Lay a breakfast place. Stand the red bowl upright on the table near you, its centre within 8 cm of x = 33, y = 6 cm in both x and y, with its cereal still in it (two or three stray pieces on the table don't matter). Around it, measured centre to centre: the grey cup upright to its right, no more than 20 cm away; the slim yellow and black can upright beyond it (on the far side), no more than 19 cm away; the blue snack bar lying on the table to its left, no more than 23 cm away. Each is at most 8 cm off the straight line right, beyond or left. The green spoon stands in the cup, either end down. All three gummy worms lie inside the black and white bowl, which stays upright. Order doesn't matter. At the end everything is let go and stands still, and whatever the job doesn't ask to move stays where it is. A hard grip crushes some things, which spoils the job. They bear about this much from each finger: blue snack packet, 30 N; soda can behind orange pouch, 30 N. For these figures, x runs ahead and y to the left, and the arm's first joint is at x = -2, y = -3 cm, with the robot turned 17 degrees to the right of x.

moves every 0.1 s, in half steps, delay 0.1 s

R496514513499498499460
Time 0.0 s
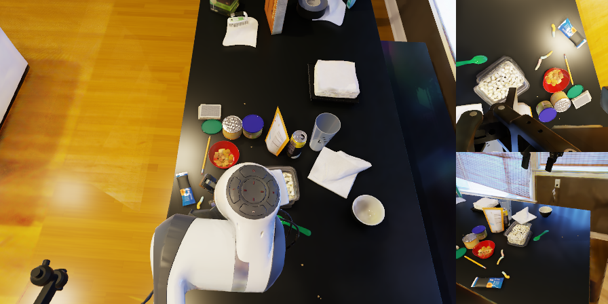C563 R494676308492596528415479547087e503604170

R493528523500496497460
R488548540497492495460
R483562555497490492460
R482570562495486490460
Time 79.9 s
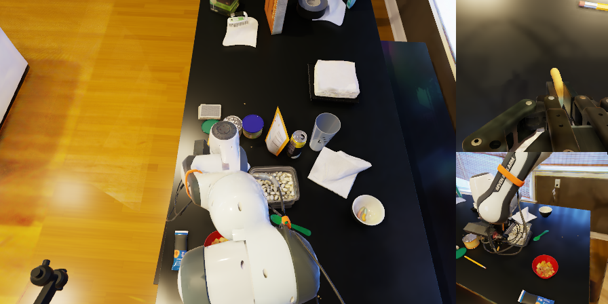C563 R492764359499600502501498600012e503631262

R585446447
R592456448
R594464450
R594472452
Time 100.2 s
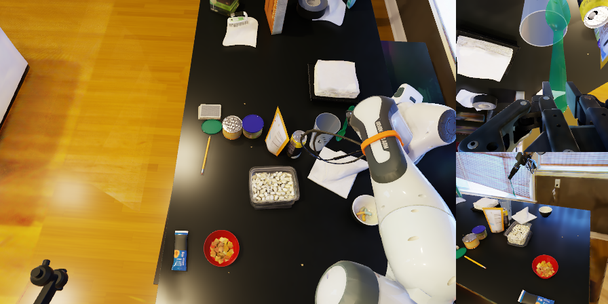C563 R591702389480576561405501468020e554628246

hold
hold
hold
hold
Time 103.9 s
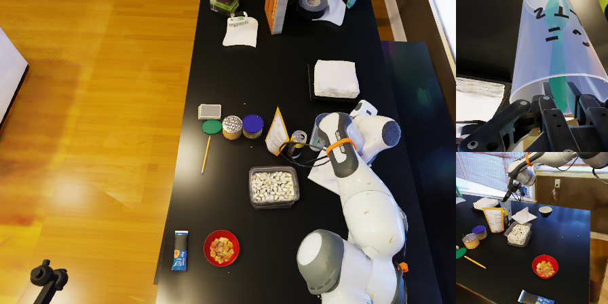C563 R584747408478578559405497469020e555664266

R501500511505498494490
R501500511505498494490
R501500511505498494490
R499502510504498496490
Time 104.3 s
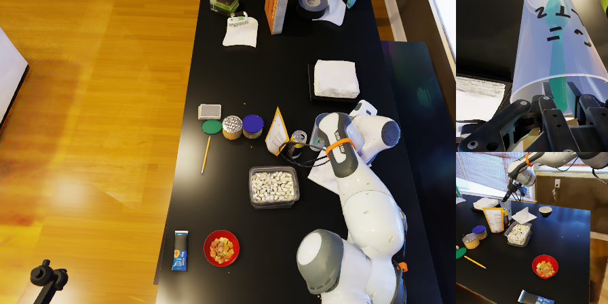C563 R584747409479577560405498468020e555665266

R499502507
hold
hold
hold
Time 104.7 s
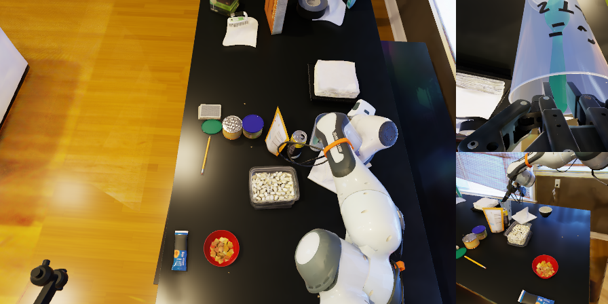C563 R584747410479577561405500467020e555666266

hold
hold
hold
R500500497500500500514
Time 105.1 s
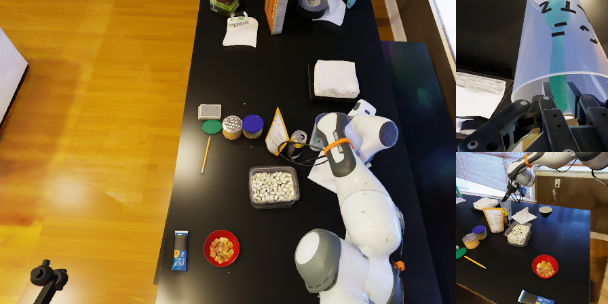C563 R584747410479576561405500468020e555666266

R499500499500500500509
R500500497500500500509
hold
R500492497
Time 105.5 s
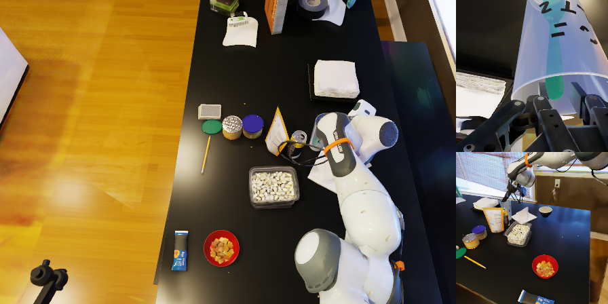C563 R584747410479576561405500468029e554666266

R500486497
R496468496496500499500
R491452492493502496500
R482448484480504490500
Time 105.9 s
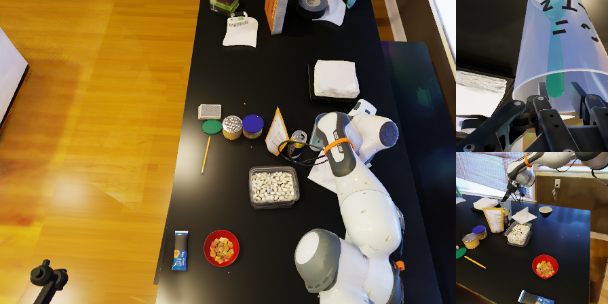C563 R585746410480576561405501468029e554665267

R472450475468508485500
R463462464458510481500
R464472459456512480500
R477484460462512485500
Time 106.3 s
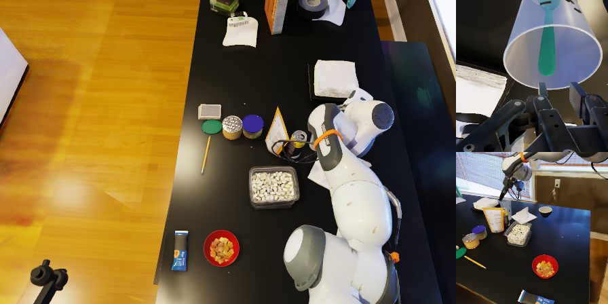C563 R580738410489585551405506470029e547659268

R488492460468510488500
R498498460474510490500
R501500463475510491500
R497498465477510493500
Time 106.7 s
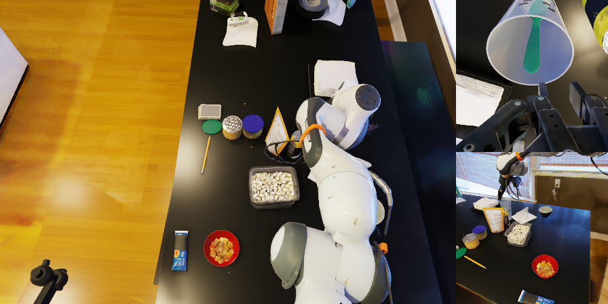C563 R577737408496591542404509472029e542656270

R493496469478508491500
R491494471480508493500
R496496475484508494500
R501500474487506496500
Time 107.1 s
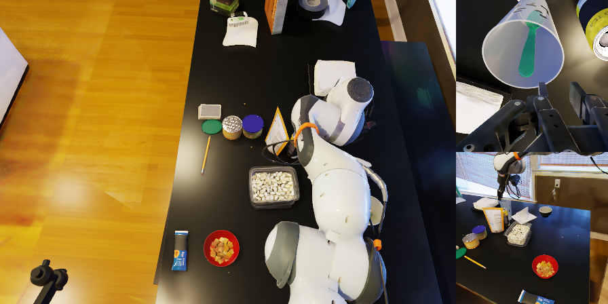C563 R574736406499593537404510473029e539655270

R506502476489506498500
R509504475490506499500
R510504477490506499500
R507502477490506499500
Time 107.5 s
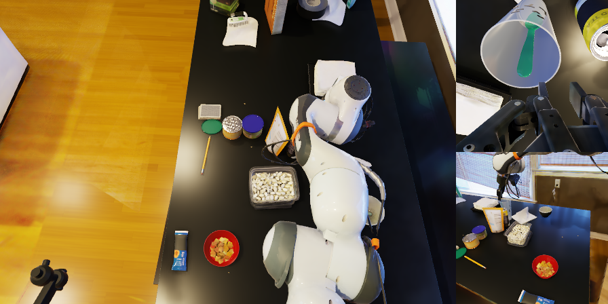C563 R575736406500594535404510473029e539654271

R505502483493504499500
R502500489
R501500493
R500502494
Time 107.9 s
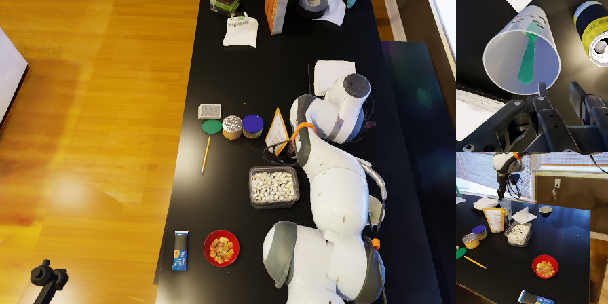C563 R575736404502595533404510475029e539654270

R500502497
hold
hold
hold
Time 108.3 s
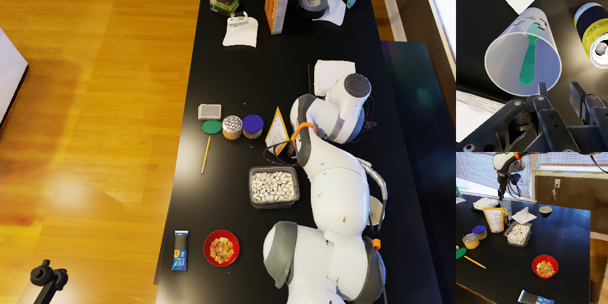C563 R576736404502595532404510475029e539654270

hold
hold
hold
hold
hold
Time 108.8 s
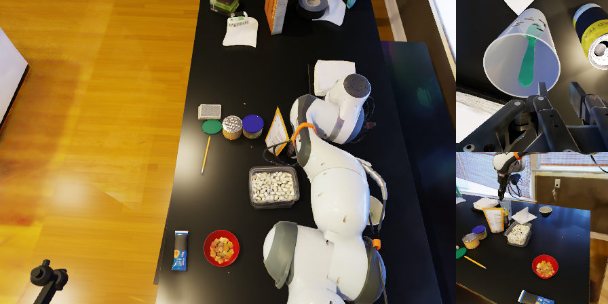C563 R575736403501595532404510475029e539654270

hold
hold
hold
R500516500
R500530497
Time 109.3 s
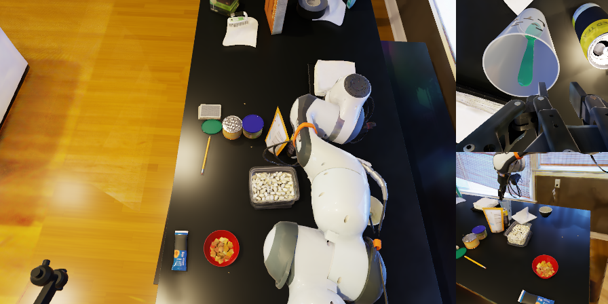C563 R575736403501595532404510475029e539654270

R500528500
R500532503
R502532507
R503532508
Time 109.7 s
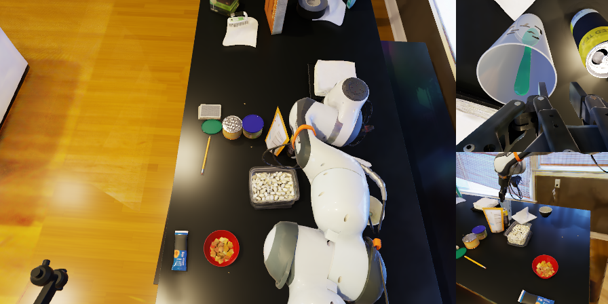C563 R575740402501595531404509475029e539654270

R505530510
R505530512
R505528512
R505528515
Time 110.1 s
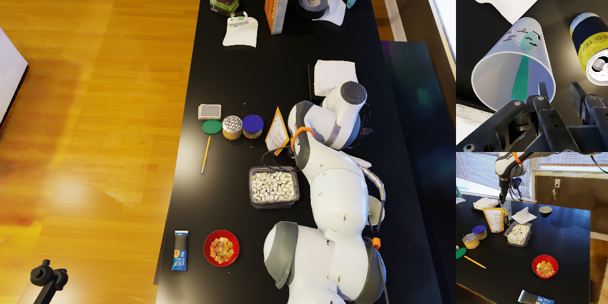C563 R574743401501595531404509475029e539654270

R505528515
R505528515
R505522515
R505516515
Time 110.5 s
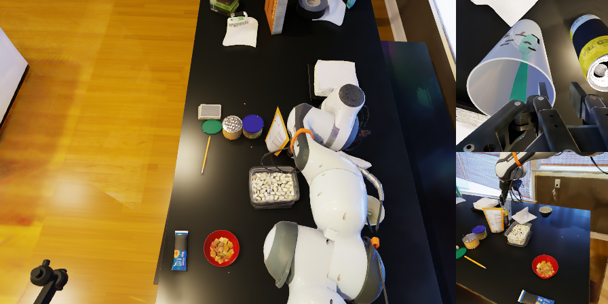C563 R574746401501595530404509475029e539655271

R505512515
R505510515
R505510515
R506510514
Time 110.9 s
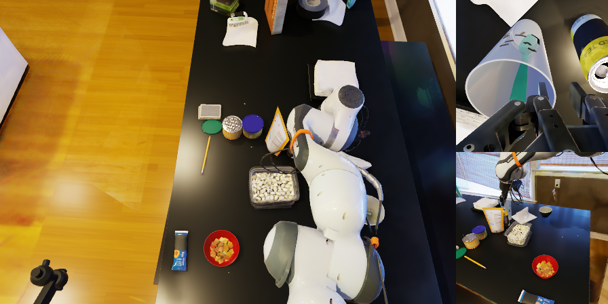C563 R574746402501595531404509475029e539656271

R505506512503498500471
R505502510503498500471
R503498508501500501473
R503498505500500500483
